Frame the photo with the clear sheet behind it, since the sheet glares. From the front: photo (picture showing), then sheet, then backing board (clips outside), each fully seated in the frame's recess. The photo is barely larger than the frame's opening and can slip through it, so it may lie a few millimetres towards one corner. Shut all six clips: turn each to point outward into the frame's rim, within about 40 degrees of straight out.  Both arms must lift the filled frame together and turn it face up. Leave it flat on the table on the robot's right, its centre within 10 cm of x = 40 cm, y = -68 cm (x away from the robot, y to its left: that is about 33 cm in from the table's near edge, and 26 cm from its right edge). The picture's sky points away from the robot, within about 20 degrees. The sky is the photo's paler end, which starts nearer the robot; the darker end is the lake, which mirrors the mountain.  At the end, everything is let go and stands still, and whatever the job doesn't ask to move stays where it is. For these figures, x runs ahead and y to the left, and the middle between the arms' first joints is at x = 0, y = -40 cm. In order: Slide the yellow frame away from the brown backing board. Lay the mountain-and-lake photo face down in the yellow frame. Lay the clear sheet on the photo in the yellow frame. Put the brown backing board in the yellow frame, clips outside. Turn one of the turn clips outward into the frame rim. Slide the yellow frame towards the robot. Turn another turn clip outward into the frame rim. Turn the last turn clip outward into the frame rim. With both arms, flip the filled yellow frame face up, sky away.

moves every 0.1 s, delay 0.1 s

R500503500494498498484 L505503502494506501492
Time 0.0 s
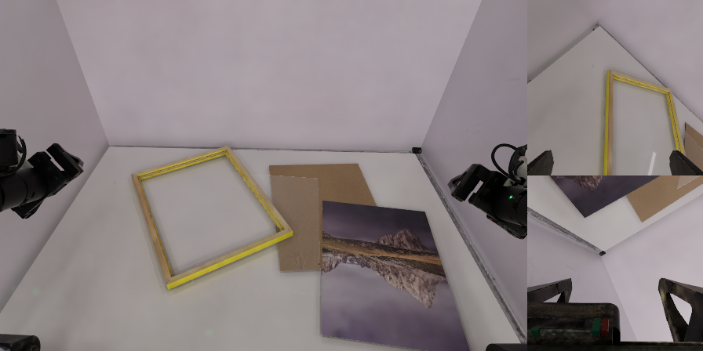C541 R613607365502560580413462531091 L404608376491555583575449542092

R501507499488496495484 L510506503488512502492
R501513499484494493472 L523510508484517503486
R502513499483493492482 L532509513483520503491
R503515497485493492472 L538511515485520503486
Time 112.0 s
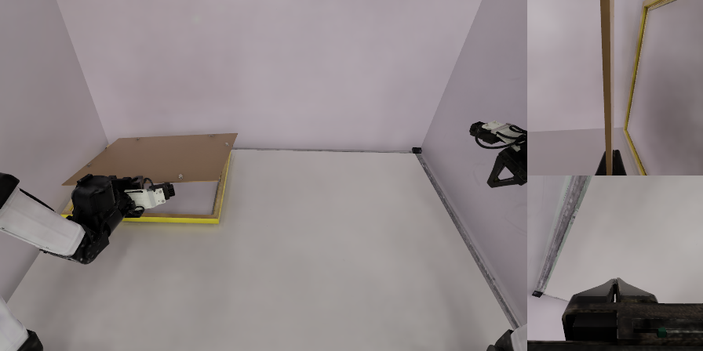C541 R627611379482595525415498447000 L433633407510518598510598481003

L488519509497497503498
L491519507496498502498
L493517505497498501498
L494515503497498500498
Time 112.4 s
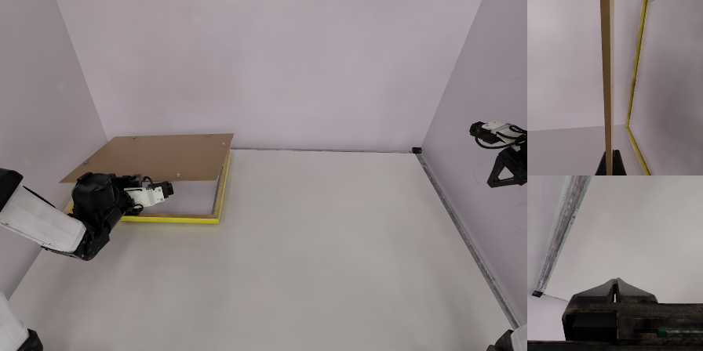C541 R627611379482595525415498447000 L431634409508519598508598480003

L494514503
L495514503
L495514503
L495512502
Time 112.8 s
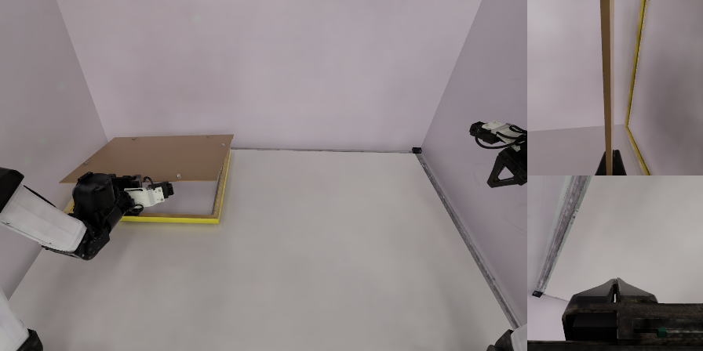C541 R627611379482595525415498447000 L431636409508520598507598479003

L496507501
L498500501
L499497501
L500497500
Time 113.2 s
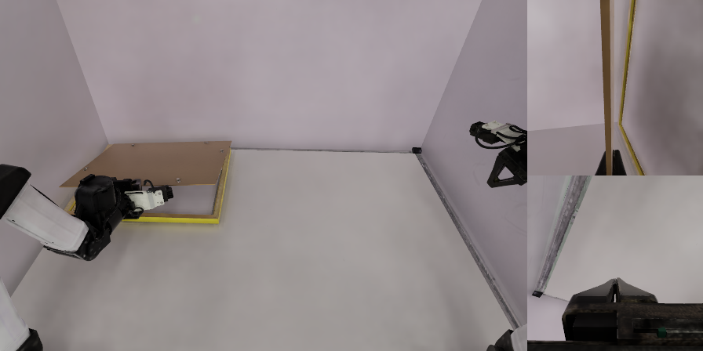C541 R627611379482595525415498447000 L430639409507523597507597477003

L500497500
hold
hold
hold
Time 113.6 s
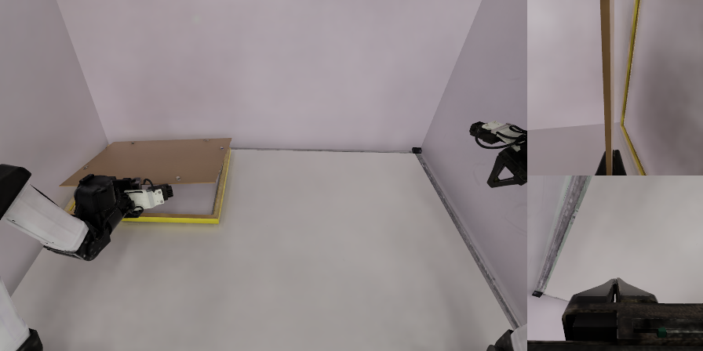C541 R627611379482595525415498447000 L430638410507521597508597478003

hold
hold
hold
L499507500
L498513500
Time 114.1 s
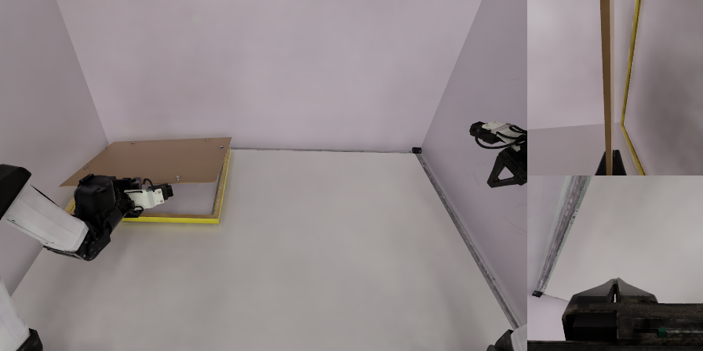C541 R627611379482595525415498447000 L430638410507521598508597478003

L498519500500500501498
L497522500
L497522499
L498521499
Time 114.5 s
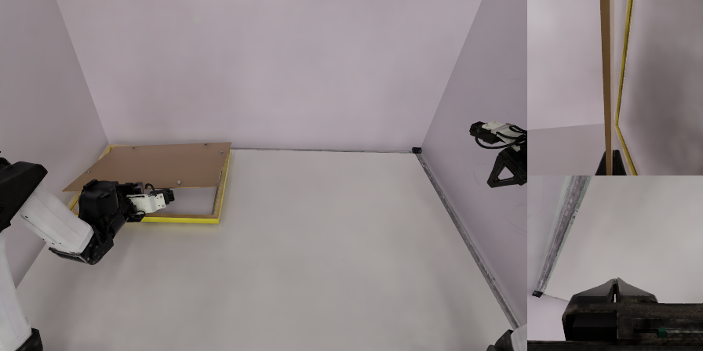C541 R627611379482595525415498447000 L429644410507522597508597477003

L498517498
L499513498
L494507498
L489506497
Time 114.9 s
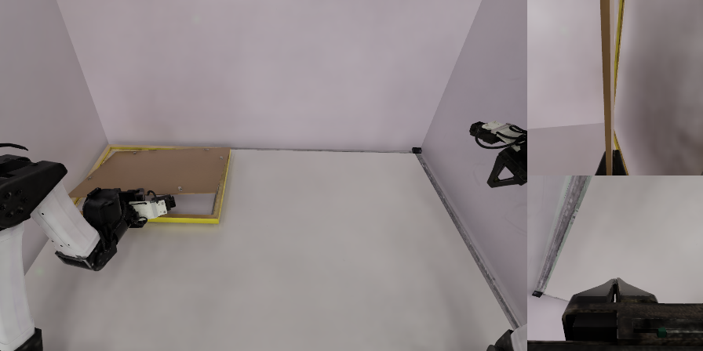C541 R627611379482595525415498447000 L429649411506521598508597478003

L485506498500500502498
L484506497
L489507496498501502498
L490508495498500502498
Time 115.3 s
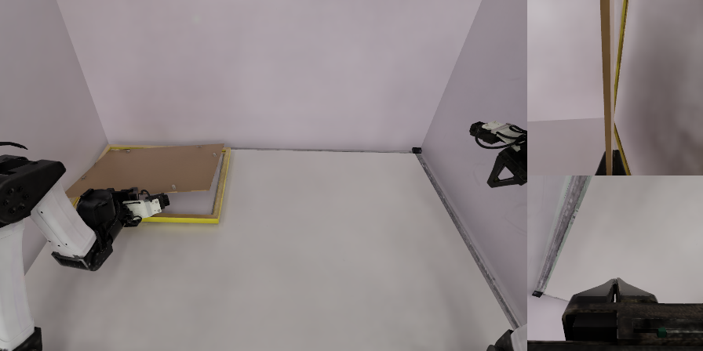C541 R627611379482595525415498447000 L424649412504519598510598480003

L491509494498499503498
L492510494498498504498
L493512494498497505498
L493513494497497507498
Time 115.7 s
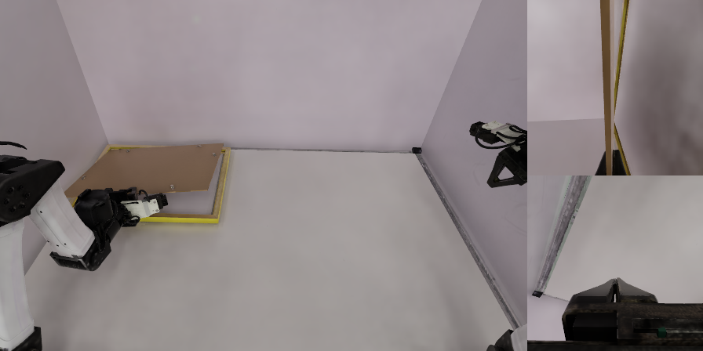C541 R627611379482595525415498447000 L424649412505519598510598481003

L494515494497497508498
L494515494497497508498
L495515494497497508498
L496515495497497508498
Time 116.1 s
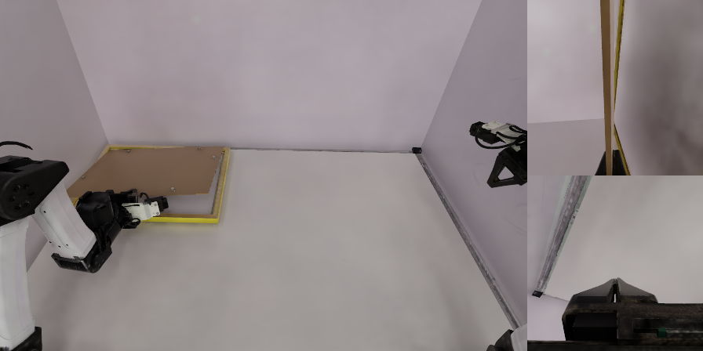C541 R627611379482595525415498447000 L423651412505519598507598481003

L497513498497497507498
L498512500497497507498
L498510504498498506498
L499509506498498505498
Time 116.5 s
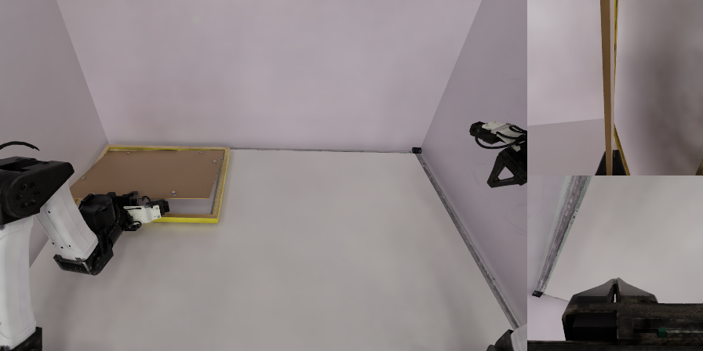C541 R627611379482595525415498447000 L424653412505519598504598480003

L499508505498499504498
L499507505498499504498
L500506506497499503498
L500506506497500503498
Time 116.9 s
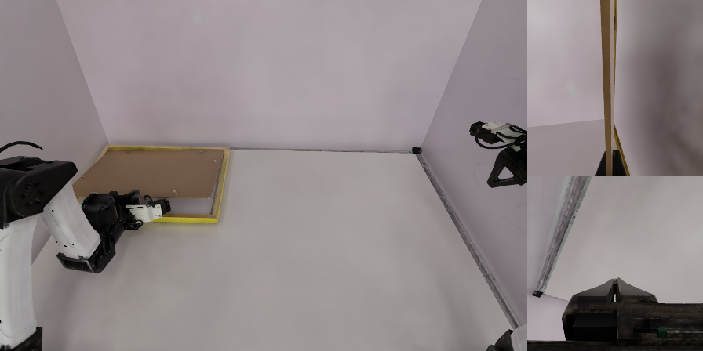C541 R627611379482595525415498447000 L424653414504519598503598481003

L500506506497500503498
L501507505497500503498
L500507504497500503498
L500507503497500503498
